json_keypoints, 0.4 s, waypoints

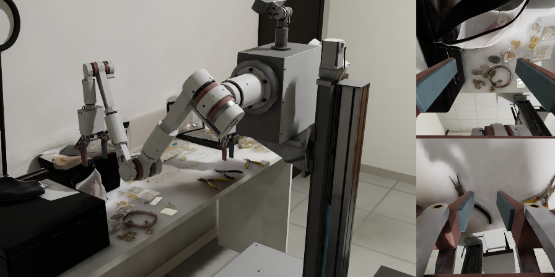R 338 -214 61, 0 1 -100, -23 -97 -1, 33. L 473 402 209, -1 1 -100, -2 -100 -1, 78. Camera -754 1447 865, 55 -76 -34, -81 -58 0
{"right": {"points": [338.0, -214.3, 180.6, 344.0, -188.0, 60.7, 332.0, -239.3, 60.5]}, "left": {"points": [474.1, 401.1, 329.1, 472.3, 353.0, 208.7, 474.7, 451.2, 209.5]}}

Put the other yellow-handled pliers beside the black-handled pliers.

{"right": {"points": [302.0, -336.5, 154.3, 316.2, -314.6, 34.1, 286.3, -359.3, 34.5]}}
